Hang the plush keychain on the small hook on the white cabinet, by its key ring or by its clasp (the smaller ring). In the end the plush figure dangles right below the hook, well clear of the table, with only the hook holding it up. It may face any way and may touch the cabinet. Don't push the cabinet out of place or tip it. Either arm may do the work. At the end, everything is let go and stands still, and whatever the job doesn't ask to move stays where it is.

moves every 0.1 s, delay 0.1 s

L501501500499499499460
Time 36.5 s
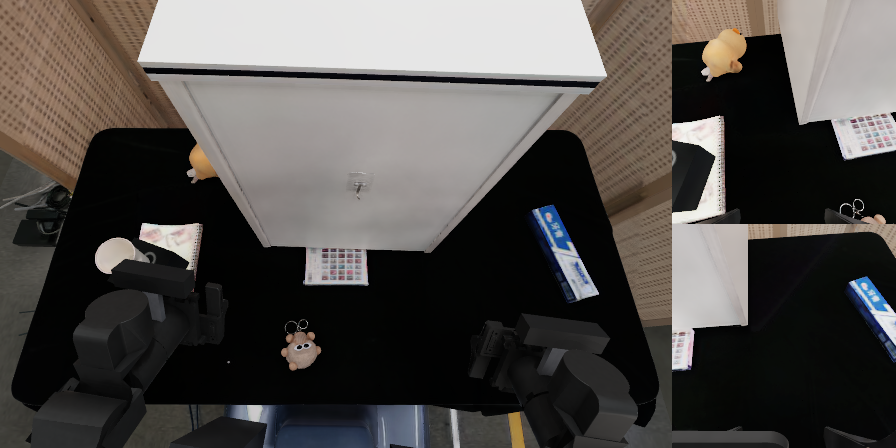C569 R568646260510569572599499487073 L445644277512567573599501483073

L503503500497497497460
L506506500494494493460
L509510499490491490481
L513517498486488488500
L515522495482486486500
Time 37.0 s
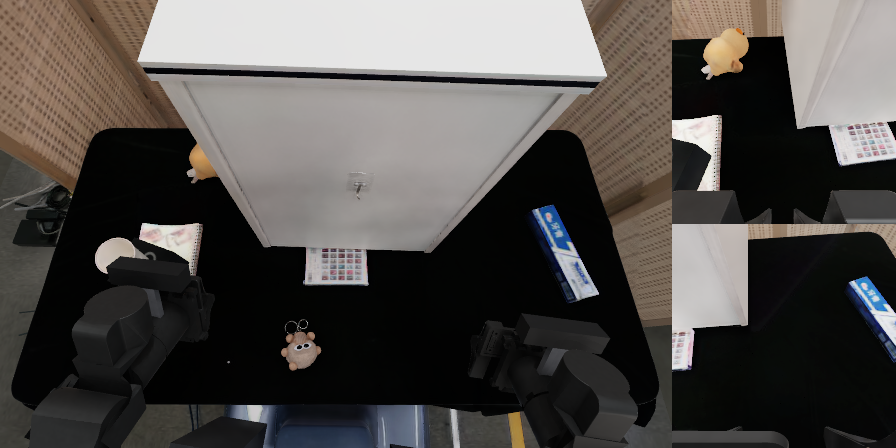C569 R568646260510569572599499487073 L447643279512568572599493490021

L516524493480484486500
L515522492480482485500
L515521491480481486500
L514520491480481486500
L514520491480480487500
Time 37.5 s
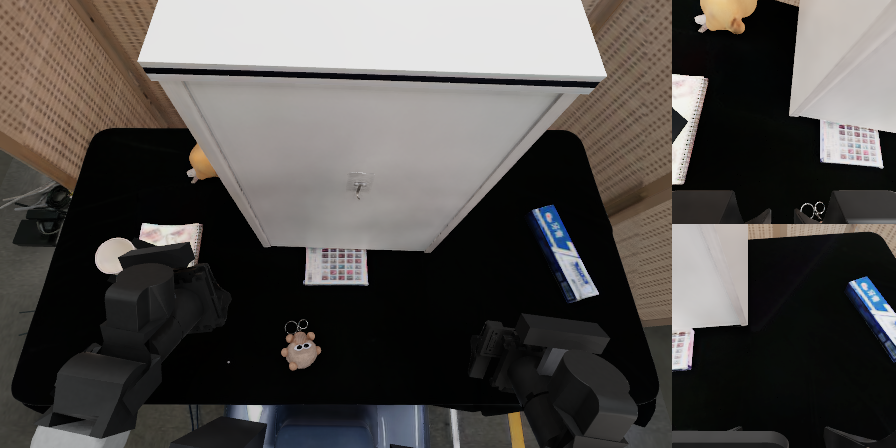C569 R568646260510569572599499487073 L452649279513578561596476511020

L514521491480480488500
L515521490480480489500
L515521491480479490500
L515521491480478491500
L514521491480478492500
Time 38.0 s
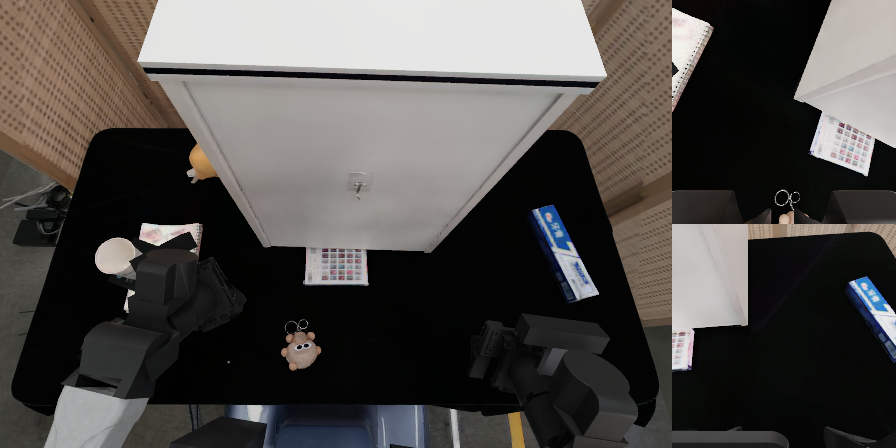C569 R568646260510569572599499487073 L458654278512587548587467538020

L513521491480477493500
L512522492480477494500
L512523492481476495500
L512524492481476496500
L512525492481476497500
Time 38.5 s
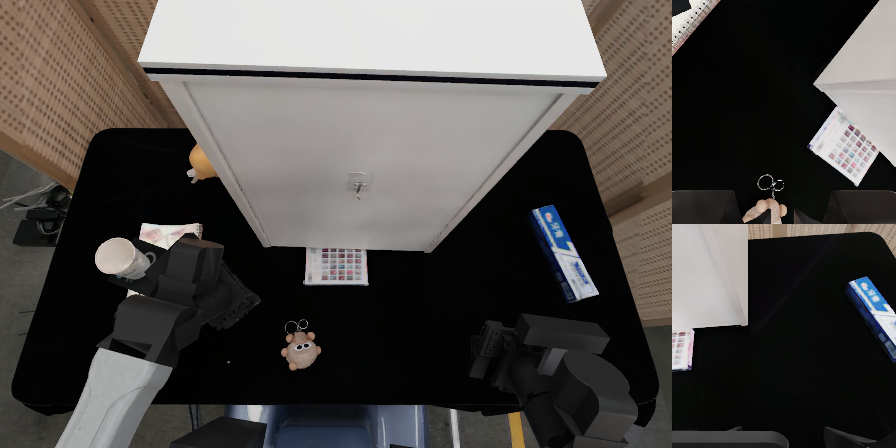C569 R568646260510569572599499487073 L463660278510594533571470564020

L512526493482476497500
L512527493482475498500
L512528493482475499500
L512530493482475500500
L512530494483475501500
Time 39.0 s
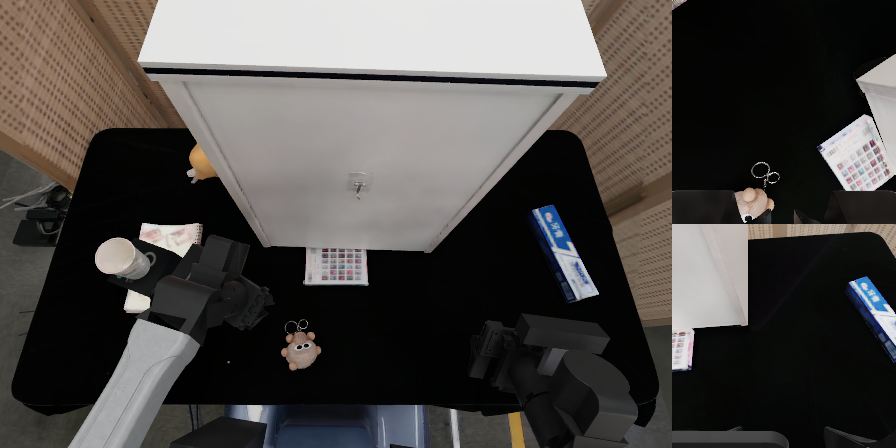C569 R568646260510569572599499487073 L469668277506598518549481585020

L511530494484476502500
L509528494486477503500
L507524495488481503500
L505521495489484503500
L503519495490486503500
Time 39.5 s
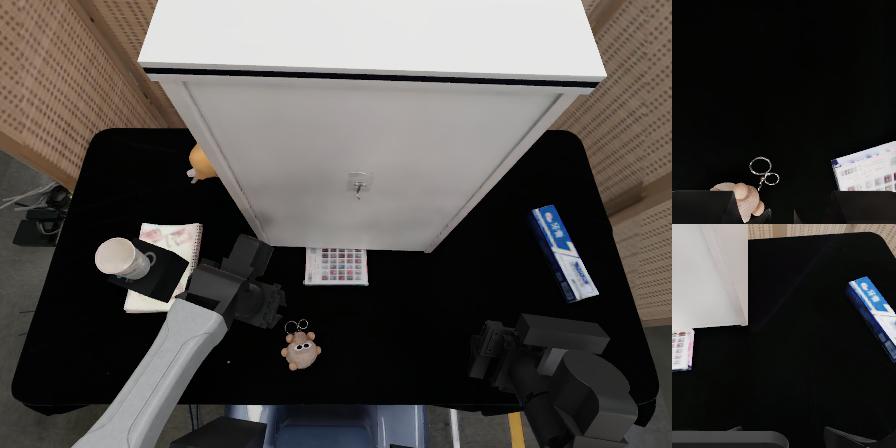C569 R568646260510569572599499487073 L473676276503600506527494596020

L502517495491488503500
L503516495492490503500
L503515495493491503500
L503516495493492503500
L503516494492492503500
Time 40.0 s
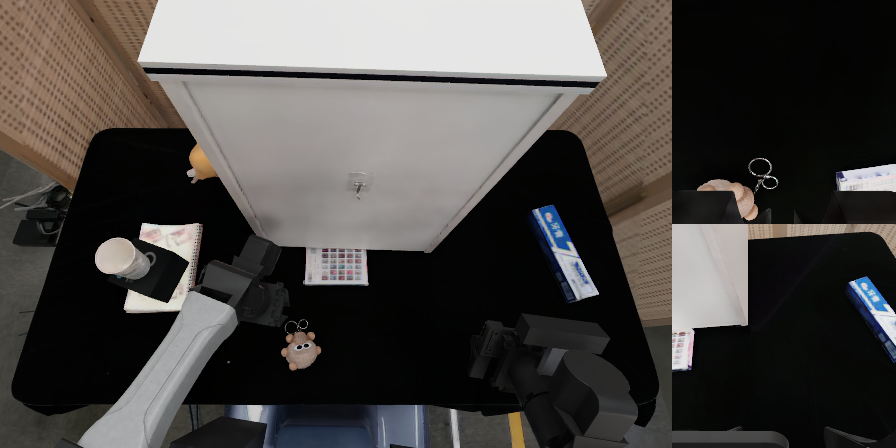C569 R568646260510569572599499487073 L475680277501600501516499599020

L501514494493494503500
L500511494494496503500
L499508494495498502500
L499508495495498502500
L499508495496499502500
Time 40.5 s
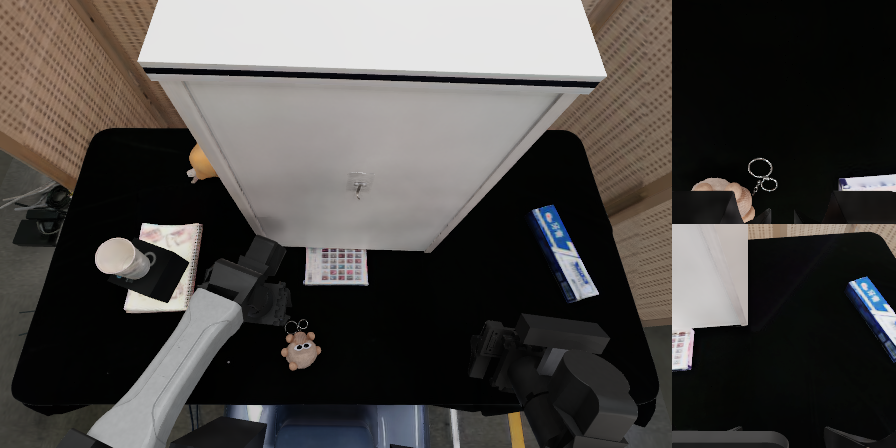C569 R568646260510569572599499487073 L475681277501600499512501599020

L499508494496499502500
L499507494496499502500
L499506495497500501500
L499504497
L499502499
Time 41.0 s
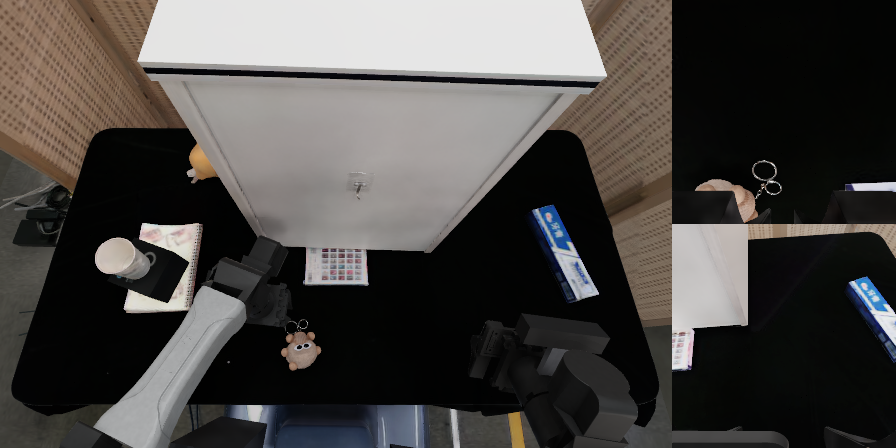C569 R568646260510569572599499487073 L475683275499600496511504599020

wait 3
L499506497
L500510495
L500520492
L502523493
L504520497
L505515503504500499500
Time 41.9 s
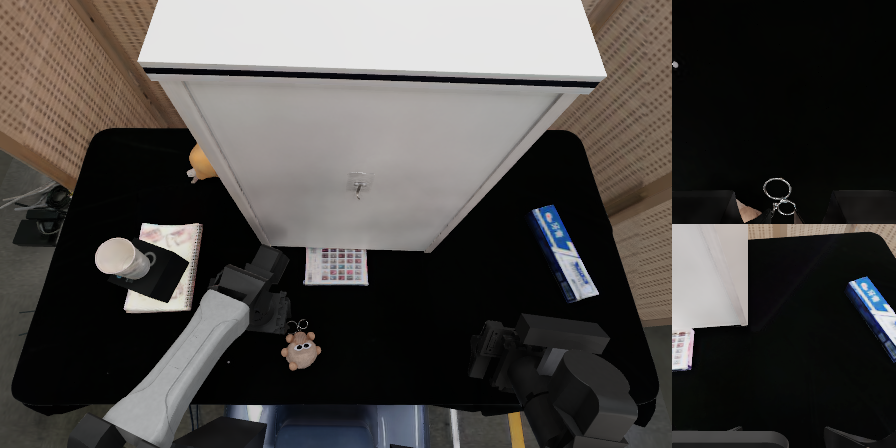C569 R568646260510569572599499487073 L474690271497600491511509599020

L505512507505499498500
L504513507504499499500
L503513505
L503512504
L502510503
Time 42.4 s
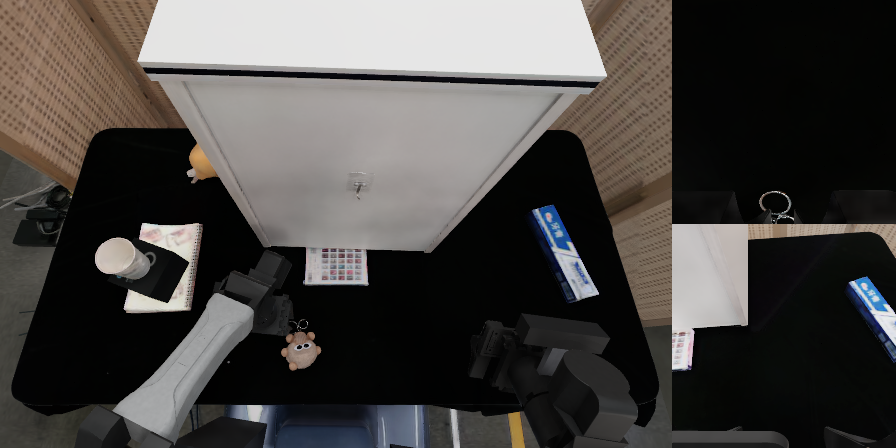C569 R568646260510569572599499487073 L475694272498600494511506599020

L501510502
L501510502
L501509502
L501508502
L501506502
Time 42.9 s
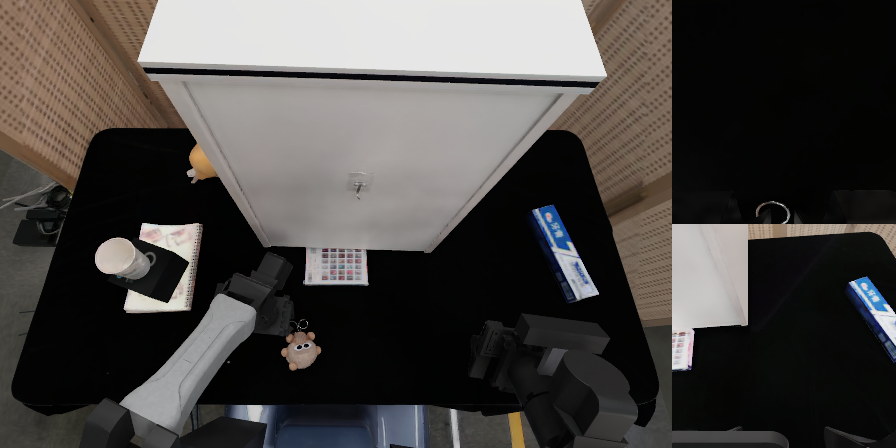C569 R568646260510569572599499487073 L475697272499600494511506599020

L501505502
L501505502
L501505502
L501505502
L501505502
L501505502
L501505502
L501505502
L501505502
L501505502
L501504502
L501505502
L501504502501500500480
L501504502501500500480
L500504498499500500493
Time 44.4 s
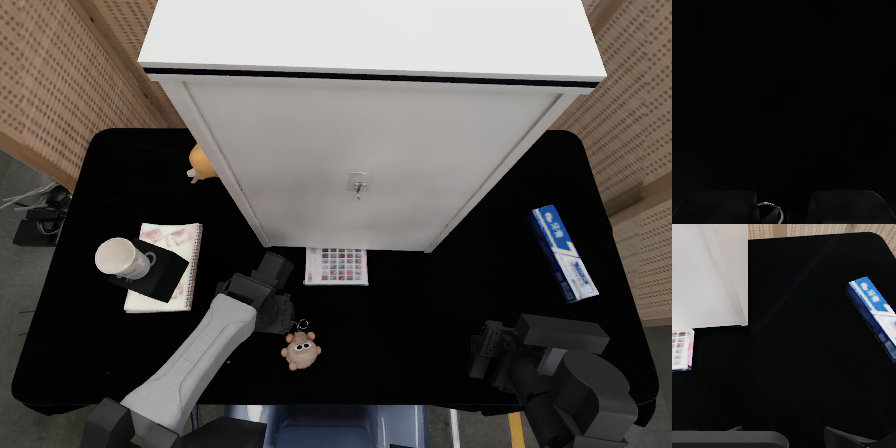C569 R568646260510569572599499487073 L475697273499600497511503599002

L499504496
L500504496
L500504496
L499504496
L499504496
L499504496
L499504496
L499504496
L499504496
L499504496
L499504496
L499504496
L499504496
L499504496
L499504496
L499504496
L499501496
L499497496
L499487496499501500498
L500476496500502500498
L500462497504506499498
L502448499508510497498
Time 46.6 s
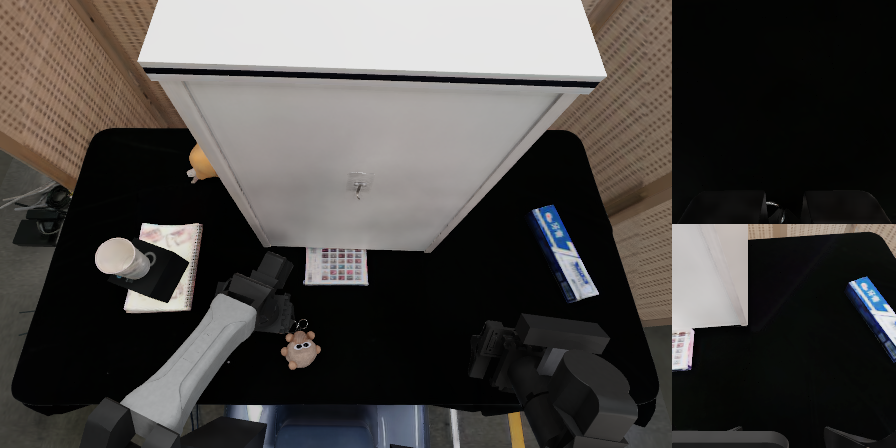C569 R568646260510569572599499487073 L475697272498600495511506599002

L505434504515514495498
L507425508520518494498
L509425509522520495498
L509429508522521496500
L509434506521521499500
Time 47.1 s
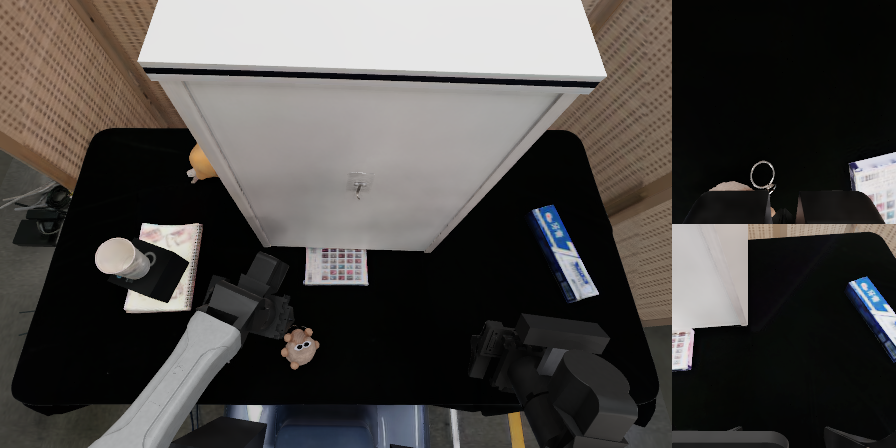C569 R568646260510569572599499487073 L478678273504599512529487595000

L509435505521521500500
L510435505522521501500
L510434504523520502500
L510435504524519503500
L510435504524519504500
